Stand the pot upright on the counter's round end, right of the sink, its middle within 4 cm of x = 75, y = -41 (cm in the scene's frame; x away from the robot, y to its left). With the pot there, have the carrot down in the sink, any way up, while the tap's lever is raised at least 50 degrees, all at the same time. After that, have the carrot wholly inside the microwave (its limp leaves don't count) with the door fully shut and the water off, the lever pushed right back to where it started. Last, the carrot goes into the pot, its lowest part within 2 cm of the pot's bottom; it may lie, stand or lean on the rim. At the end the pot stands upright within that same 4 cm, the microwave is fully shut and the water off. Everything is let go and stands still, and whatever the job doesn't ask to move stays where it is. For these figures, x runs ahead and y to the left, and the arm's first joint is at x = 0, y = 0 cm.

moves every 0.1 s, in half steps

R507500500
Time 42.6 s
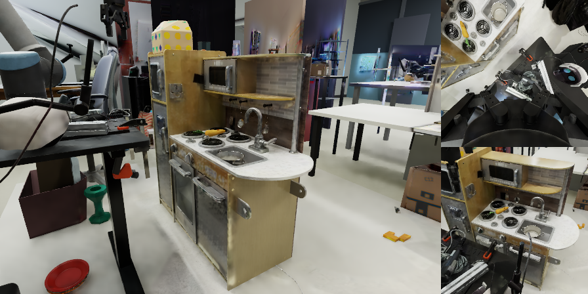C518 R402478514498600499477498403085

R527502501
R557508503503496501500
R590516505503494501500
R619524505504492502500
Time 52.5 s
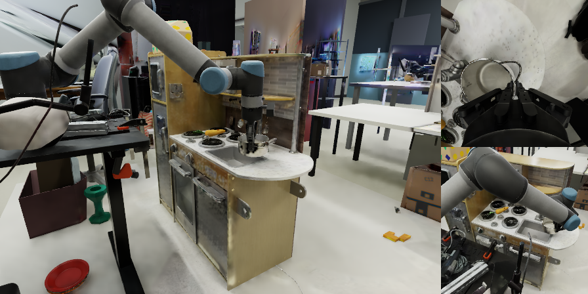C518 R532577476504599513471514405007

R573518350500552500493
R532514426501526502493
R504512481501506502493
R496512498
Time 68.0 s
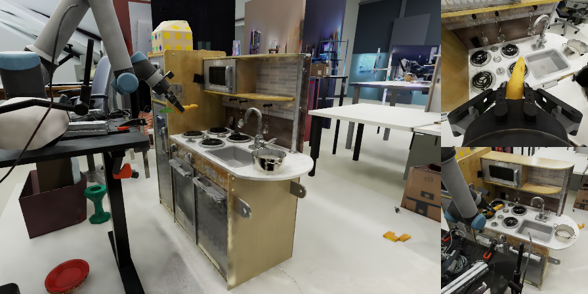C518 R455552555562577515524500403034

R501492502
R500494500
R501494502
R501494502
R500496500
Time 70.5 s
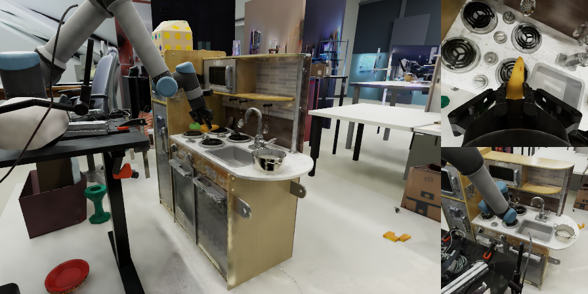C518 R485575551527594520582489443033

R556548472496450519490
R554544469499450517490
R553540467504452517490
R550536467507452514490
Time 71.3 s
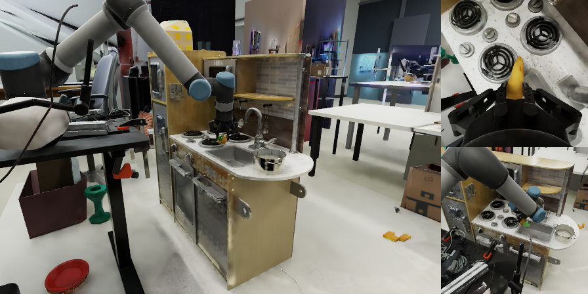C518 R504585539495594534600505501033

R535516460521460506490
R534512461521462506490
R529510461522466504490
R528506462523468502490
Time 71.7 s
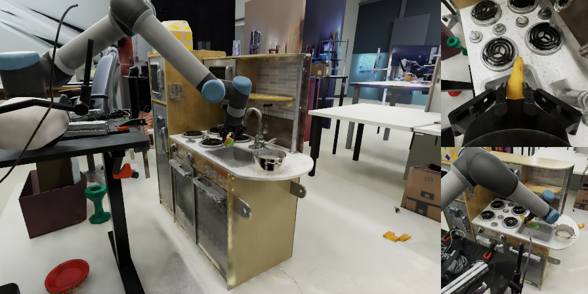C518 R510585532483588544597506525033

R523504463522472500490
R523502466521476498490
R518502469521478498490
R517502472521480498490
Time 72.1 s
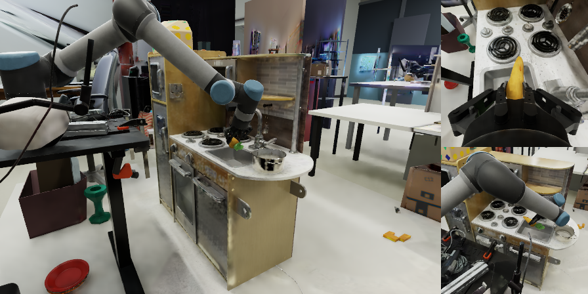C518 R514584526478583551592501539033

R514502474518484498490
R512502478515488497490
R507502481511490498490
R506504487509494499490
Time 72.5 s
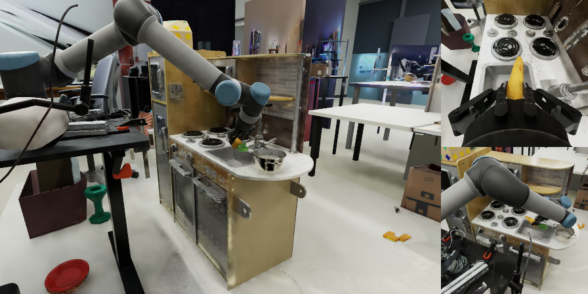C518 R517583522474578557588494548032

R502506492506496501490
R501508497
R499508498
R497510499
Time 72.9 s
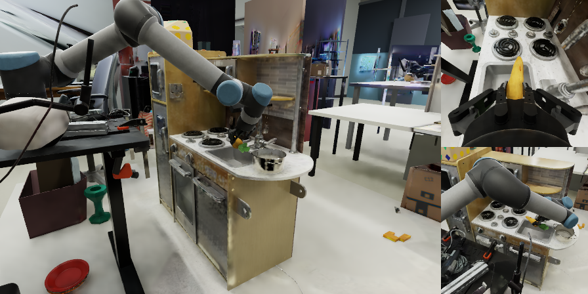C518 R517583521473577558587494549032

R497510499
R497510499
R497506499
hold
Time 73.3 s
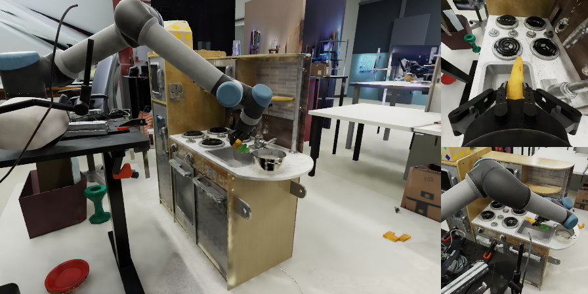C518 R517584521473577558587494549032

R498514501
R500526500
R498534501
R498530501
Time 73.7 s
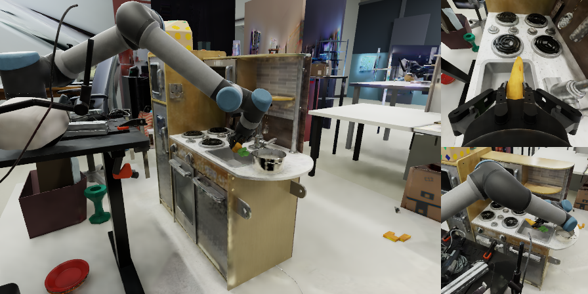C518 R516587521473577558587494549032

R498530501
R498532501
R498534501
R498530501
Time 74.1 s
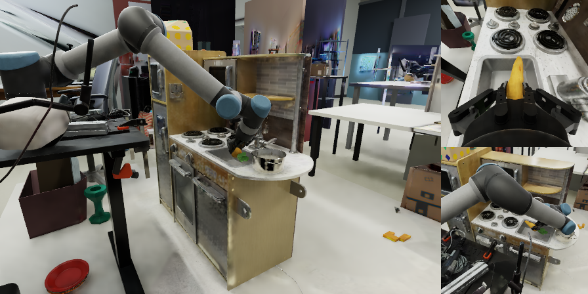C518 R516594521473577558587494549032

R500518500
R501516502
R501518502
R500524500
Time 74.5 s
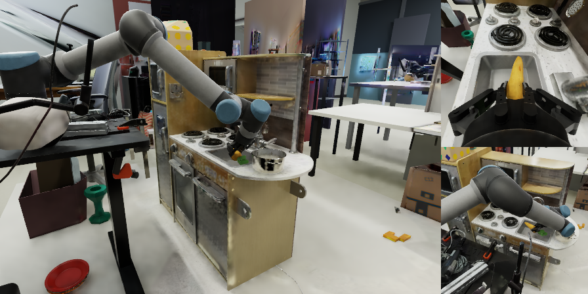C518 R516597521473577558587494549032

R498520501
R499518503
R501516502
R501514502
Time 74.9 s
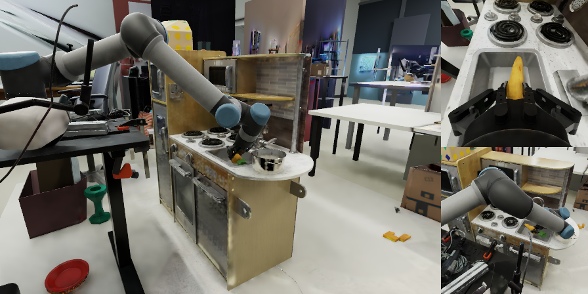C518 R516600521473577558587494548032

R499512503
R498512501
R498512501
R499512503
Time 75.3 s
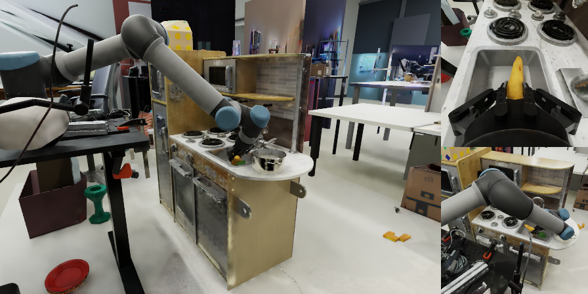C518 R516602521473577558587494548032

R501510502
R501508502
R499508503
R499508503
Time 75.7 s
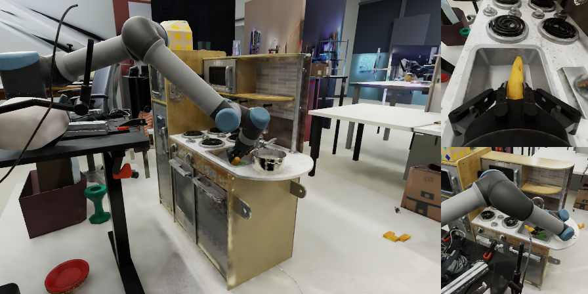C518 R516604521473577558587494548032

R499506503
R499506503
R499506503
R499506503
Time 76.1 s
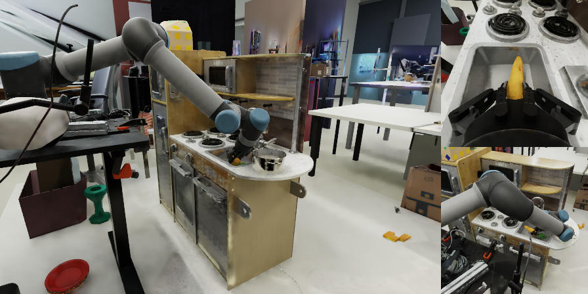C518 R515605521473577558587494548032

R501506502
R501506502
R499506503
R499506503
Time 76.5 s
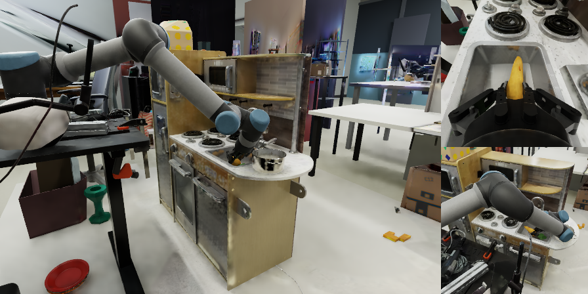C518 R516606521473577558587494548032

R499506503
R499506503
R499504503
hold
